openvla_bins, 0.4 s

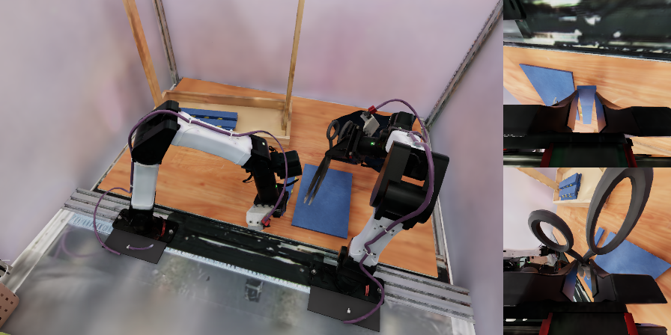R 249 -44 899, -70 -16 69, 63 31 71, 25. L 80 128 886, 22 80 56, -92 -2 39, 35. Camera 810, 0 -64 -77

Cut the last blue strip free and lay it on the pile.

128 128 128 128 127 128 0 127 126 127 129 127 126 57
